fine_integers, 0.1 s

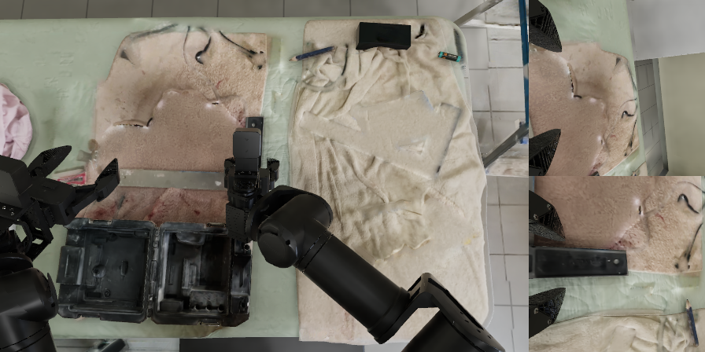R 486 39 15, 54 -2 -84, -4 -100 0, 60. L 477 340 143, 77 -23 -60, -27 -96 2, 92. Camera 302 -2 853, 17 2 -98, 0 -100 -2
48572,3858,1490,30003,-613,8881,6047,47740,34038,14250,26674,-3467,13327,9240

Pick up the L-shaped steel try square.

48510,4059,1174,30040,-642,8883,2066,47740,34038,14250,26674,-3467,13327,9240
